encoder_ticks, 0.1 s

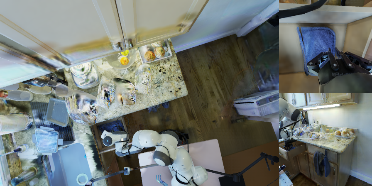R joints 13 53 44 -107 -49 137 -11, 328 503 -124, -9 0 -100, -99 -9 9, 23. Camera 549 229 1424, 8 -2 -100, -21 -98 0
2194,2656,2550,832,1494,3604,1922,23

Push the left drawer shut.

2160,2618,2590,808,1514,3576,1912,22
